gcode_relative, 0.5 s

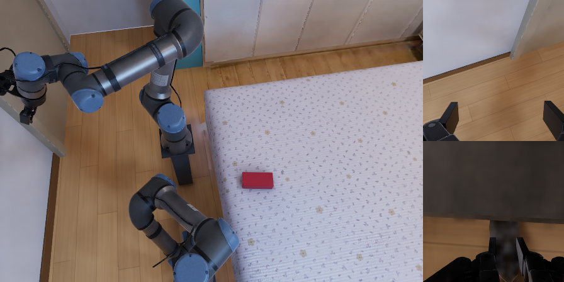R 252 -61 -500, 96 7 -26, 8 -100 2, 24. L -480 314 365, -44 17 -88, 33 94 2, 88. Camera 58 -365 1228, 8 46 -88, 99 -17 0

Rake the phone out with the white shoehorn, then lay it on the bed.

T1 G91 G1 X-11.8 Y-1.0 Z15.6 A0.8 B0.0 C0.0 S0.3
